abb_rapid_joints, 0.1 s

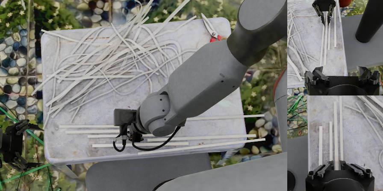R joints -159 -77 70 104 90 -21 21, 275 45 18, 5 30 -95, 98 -19 0, 14. L joints 60 -9 1 -109 -11 0 61, 266 277 142, -9 -46 -88, -98 20 0, 87. Camera 122 24 1121, 22 -5 -97, -22 -98 0
T_ROB_R: MoveAbsJ [-159.1,-76.8,69.6,104.4,89.8,-21.0,21.0], vmax, fine, tool0;
T_ROB_R: g_MoveTo 13.7;
T_ROB_L: MoveAbsJ [59.9,-9.4,0.6,-109.2,-11.5,-0.2,61.2], vmax, fine, tool0;
T_ROB_L: g_MoveTo 87.0;

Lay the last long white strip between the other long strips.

T_ROB_R: MoveAbsJ [-159.8,-77.0,69.5,103.7,89.8,-20.7,21.1], vmax, fine, tool0;
T_ROB_R: g_MoveTo 13.0;
T_ROB_L: g_MoveTo 87.5;
